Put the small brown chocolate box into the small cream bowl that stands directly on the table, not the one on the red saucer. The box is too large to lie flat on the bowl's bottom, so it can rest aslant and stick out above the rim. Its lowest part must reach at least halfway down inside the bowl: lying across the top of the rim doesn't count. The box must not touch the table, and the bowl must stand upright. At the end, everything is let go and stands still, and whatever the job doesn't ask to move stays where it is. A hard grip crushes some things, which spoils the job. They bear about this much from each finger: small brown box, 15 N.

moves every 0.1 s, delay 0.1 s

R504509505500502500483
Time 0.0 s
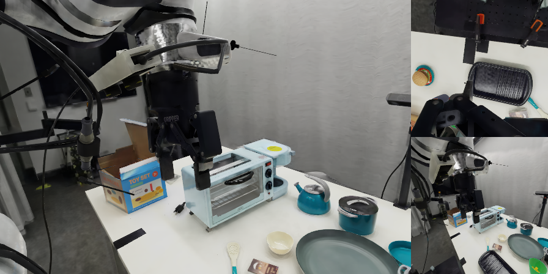C517 R486548326500598479435516574088e397483261

R508517511501505500483
R517535523502512499486
R523549533503519498500
R529560540503527498500
R533566543503532498500
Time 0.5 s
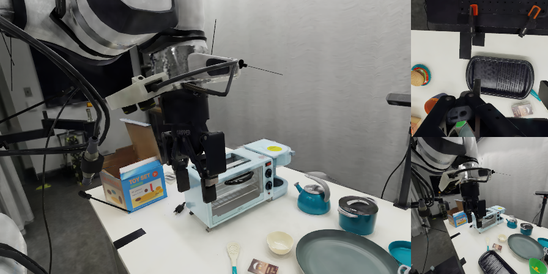C517 R492559334501598483445515582071e403478267

R535568545504537499500
R536569546505539499500
R536569547505542498500
R536569547505543498500
R535568549505543498500
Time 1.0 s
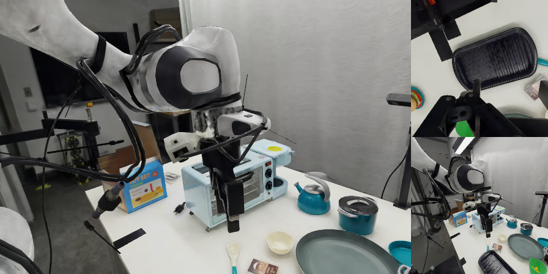C517 R504585349500599490489510599071e421470285

R535567550506542499500
R536568551506540499500
R537570550506538499500
R537572548504533499500
R536574547504529500500
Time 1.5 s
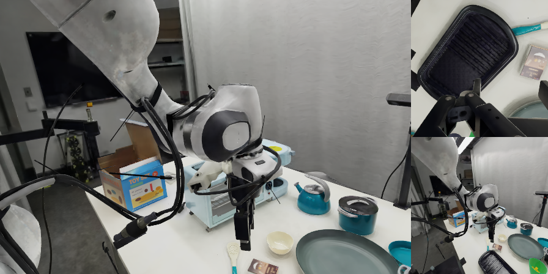C517 R516609365501600498537502593071e449471300

R532567542503520501500
R529560536502513501500
R524547527501507501500
R519535522500504500500
R513520515
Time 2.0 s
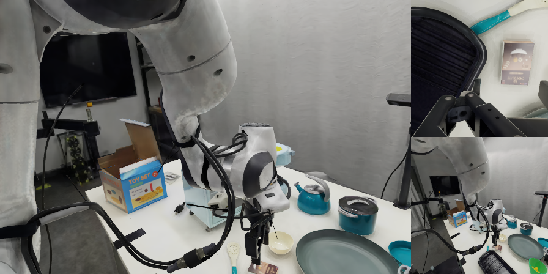C517 R524630376499600501551500586071e473481310

R509510510
R506503506
R505500503
R505499501
R504500500
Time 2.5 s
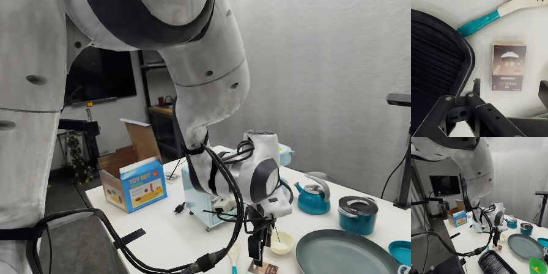C517 R526632379499600501552499586071e477484312

R503500500
hold
hold
hold
hold
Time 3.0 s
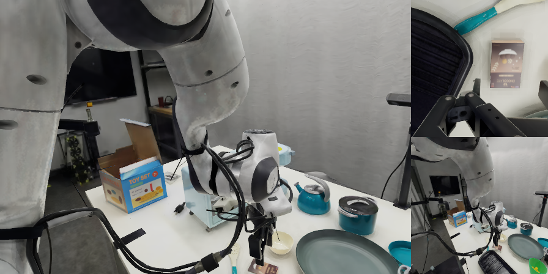C517 R526632379501600500553499585071e478484313

hold
R498510504499499501492
R497519508499499500492
R497530509500499500494
R497538509500499501500
R499535507
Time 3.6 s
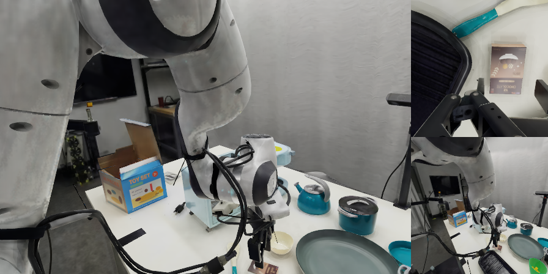C517 R525638380501600499552501586062e480487316

R501530505
R502521505
R502514504
R502507504
R501502504
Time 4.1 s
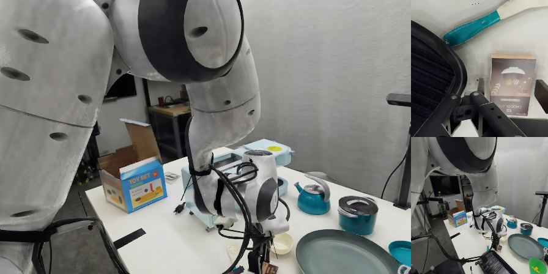C517 R525647380499600498551502586062e485493319

R501500503
R501499503
R500499502
R500499502
hold
hold
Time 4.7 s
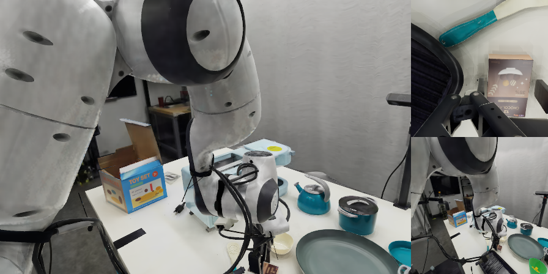C517 R526647381500600499551501586062e485493320

hold
hold
hold
R499501499
R499500499
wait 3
R500500500500500500482
R500500500500500500482
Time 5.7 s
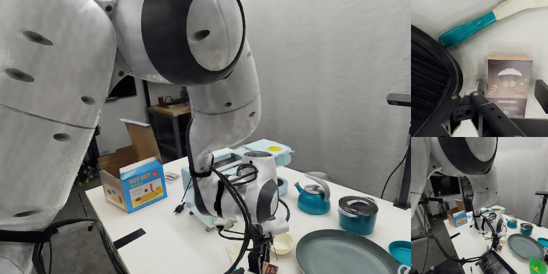C517 R525647381500600500551500586058e485493320

R500500500500500500486
hold
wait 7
R500487500
R501475501
R504456507504500507500
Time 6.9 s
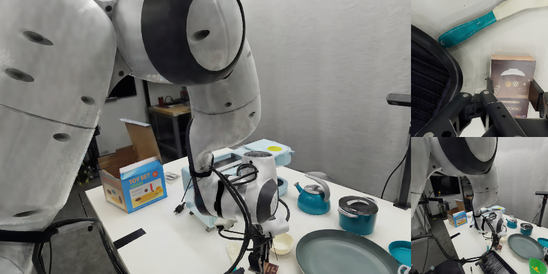C517 R526646382500600500551500586044e485493319

R505440513508500514500
R510438519512499522500
R517444524514497525500
R520459532516497527500
R521473541518497529500
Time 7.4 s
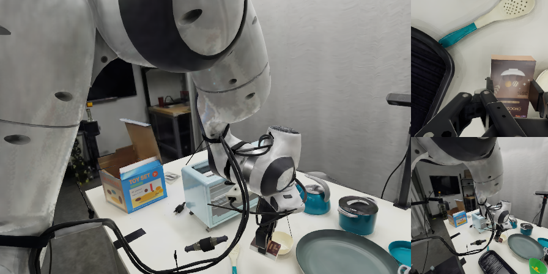C517 R530628387480597511554501584044e487491310

R522488551519497528500
R523498557519497528500
R522505552516498522500
R519506546513498517500
R513502534510498512500
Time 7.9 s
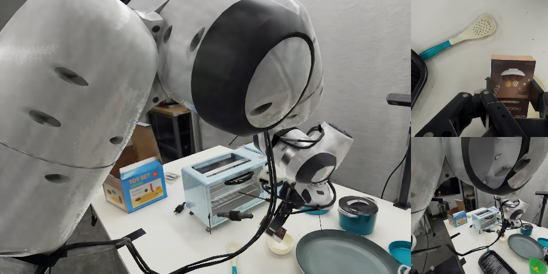C517 R537627400457587524553503585044e499502308

R507496524508498508500
R503491517507498505500
R501489513506498504500
R500488510505498504500
R499488509505498504500
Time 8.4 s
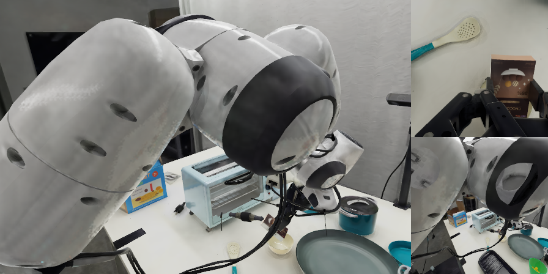C517 R539628405453584527552502585044e503509310

R500491507504498503500
R500495504503499502500
hold
hold
hold
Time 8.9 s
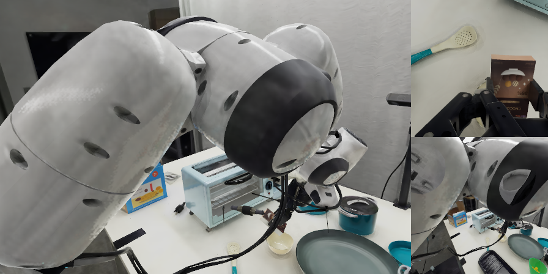C517 R539626407451582529551500586044e504510310

hold
hold
hold
hold
hold
hold
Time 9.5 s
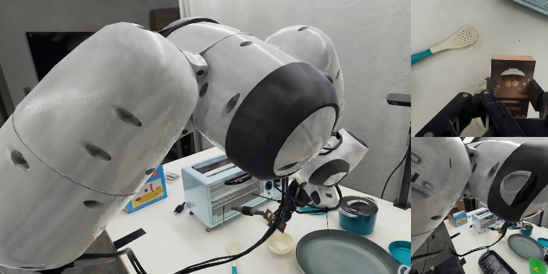C517 R539626407451582530551500586044e504510310

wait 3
R500507499
R500513498
R501520498
R502525498
R505528498
R507528499
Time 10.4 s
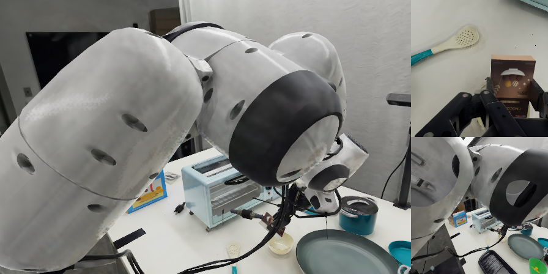C517 R538630406449581529551501586044e505512309

R509525500
R510522502500500497500
R510518502499500496500
R510515503499499496500
R509512503499499496500
